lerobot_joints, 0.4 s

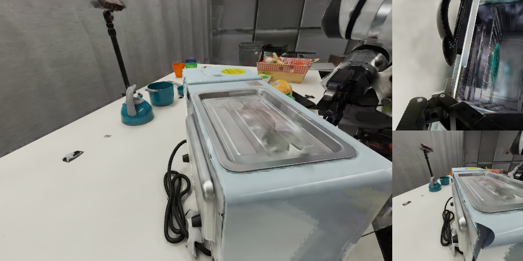R joints -4 20 -30 -155 81 103 -84, 338 9 124, 38 83 -41, 18 37 91, 84. Camera 408 450 336, 40 -76 -51, -90 -44 -4
{"j1.pos": -3.8, "j2.pos": 20.3, "j3.pos": -30.5, "j4.pos": -155.3, "j5.pos": 81.0, "j6.pos": 103.0, "j7.pos": -84.1, "grip.pos": 96}

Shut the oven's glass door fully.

{"j1.pos": -2.8, "j2.pos": 10.5, "j3.pos": -29.4, "j4.pos": -159.7, "j5.pos": 89.3, "j6.pos": 98.9, "j7.pos": -78.7, "grip.pos": 96}
